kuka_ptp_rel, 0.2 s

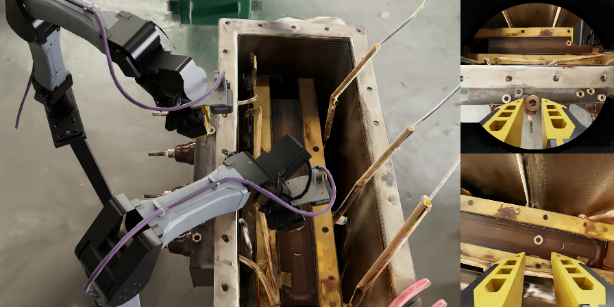R joints 18 98 75 -42 12 26, 397 -222 802, 46 -8 -89, -19 -98 -1, 33. L joints -54 105 104 -64 -14 -28, 287 -17 897, 45 -19 -87, -38 -92 0, 22. Camera 127 -543 1702, 19 47 -86, 93 -38 0

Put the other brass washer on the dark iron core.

R: PTP_REL {A1 1.07, A2 -2.38, A3 2.53, A4 -4.89, A5 0.16, A6 0.10}
L: PTP_REL {A1 0.86, A2 2.86, A3 5.02, A4 -1.49, A5 0.71, A6 1.72}
L: GRIP(0.0)
